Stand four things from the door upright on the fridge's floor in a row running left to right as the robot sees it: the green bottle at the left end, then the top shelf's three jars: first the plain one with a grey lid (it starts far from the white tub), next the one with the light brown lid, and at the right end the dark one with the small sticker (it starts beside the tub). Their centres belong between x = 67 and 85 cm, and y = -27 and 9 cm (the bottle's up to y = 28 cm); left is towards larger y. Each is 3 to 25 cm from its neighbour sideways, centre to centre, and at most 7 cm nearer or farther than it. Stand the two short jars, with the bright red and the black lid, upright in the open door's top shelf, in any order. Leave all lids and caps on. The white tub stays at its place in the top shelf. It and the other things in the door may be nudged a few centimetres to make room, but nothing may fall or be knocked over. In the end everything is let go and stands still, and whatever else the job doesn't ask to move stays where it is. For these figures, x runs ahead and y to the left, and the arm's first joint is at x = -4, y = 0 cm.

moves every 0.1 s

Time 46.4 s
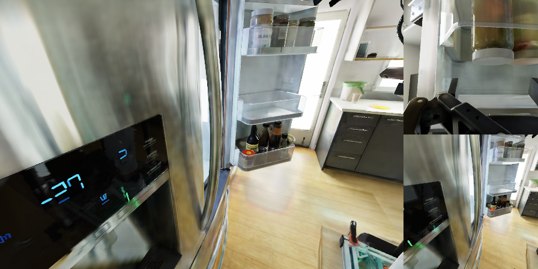C526 R617460446467549581408500462084e635516311

hold
R500501498
R500502498
R500502498
R500502498
R500502498
R500502498
R499501498
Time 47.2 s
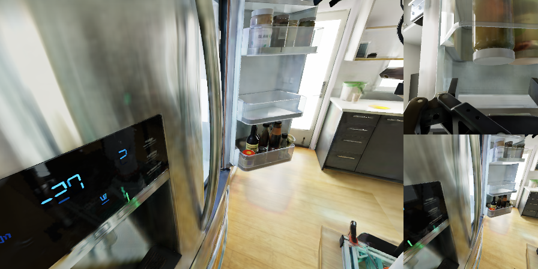C526 R617460446467548581408500462084e635516311

R499501498
R498500498
R498500499
hold
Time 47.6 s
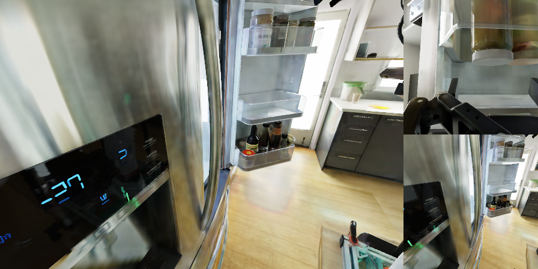C526 R617461446466548581408499462084e635516310

hold
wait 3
R499506502498508499500
R498512504496516498500
R497518506495523498500
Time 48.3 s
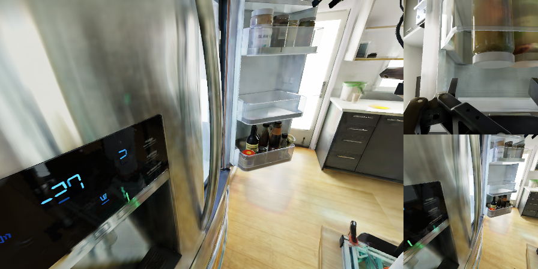C526 R616462447473550582405500469084e635516309

R496521507495526498500
R499522513496522498500
R505523519497518499500
R511517517498513499500
